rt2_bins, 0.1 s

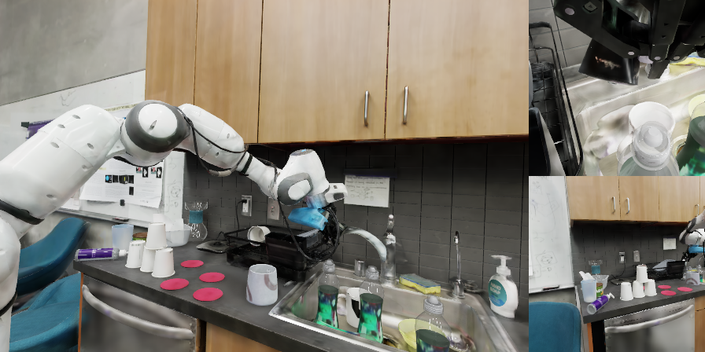R 727 -432 286, 46 -25 -85, -52 -86 -3, 0. Camera -163 -563 499, 91 41 0, 41 -91 4

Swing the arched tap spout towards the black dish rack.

0 123 129 136 128 128 129 255
